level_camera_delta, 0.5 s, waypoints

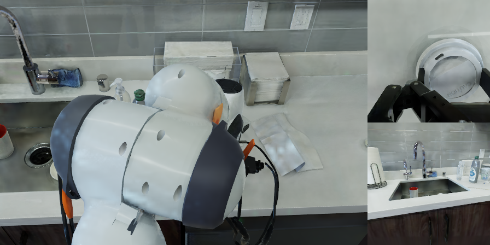R 98 835 594, -1 100 -1, -100 -1 2, 73. Camera 862, 0 72 70, 100 0 0

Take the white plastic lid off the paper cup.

R502510503501500499487
